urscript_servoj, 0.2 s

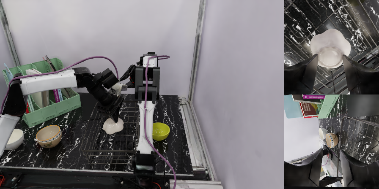R joints -2 121 116 -56 -58 22, 453 -166 247, 28 84 -46, 4 -49 -87, 38. L joints -65 124 123 -59 -10 -26, 230 -149 180, 37 -38 -85, -61 -79 8, 54. Camera -547 -319 732, 87 4 -48, 4 -100 0
servoj([-0.0336, 2.1100, 2.0184, -0.9835, -1.0177, 0.3798]) # right
rq_move(150) # right
servoj([-1.1370, 2.1669, 2.1529, -1.0331, -0.1710, -0.4534]) # left
rq_move(107) # left

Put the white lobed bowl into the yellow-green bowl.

rq_move(147) # right
servoj([-1.1432, 2.1293, 2.1639, -1.0042, -0.2123, -0.4443]) # left
rq_move(221) # left
